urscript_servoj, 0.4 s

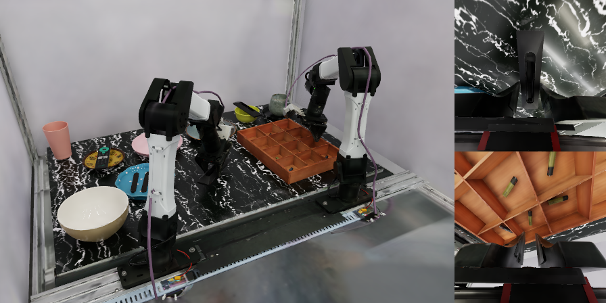R joints -18 100 71 -60 -11 -85, 295 -403 72, 8 18 -98, 92 -39 1, 22. L joints -43 108 72 -32 3 7, 288 29 43, 25 -31 -92, -78 -63 0, 44. Camera -633 421 705, 78 -37 -51, -44 -90 0
servoj([-0.3130, 1.7440, 1.2421, -1.0490, -0.1945, -1.4866]) # right
rq_move(188) # right
servoj([-0.7525, 1.8814, 1.2652, -0.5540, 0.0595, 0.1268]) # left
rq_move(123) # left

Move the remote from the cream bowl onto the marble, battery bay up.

servoj([-0.3154, 1.7424, 1.2442, -1.0516, -0.2078, -1.4849]) # right
servoj([-0.7568, 1.9110, 1.2138, -0.4711, 0.0632, 0.1377]) # left
rq_move(170) # left
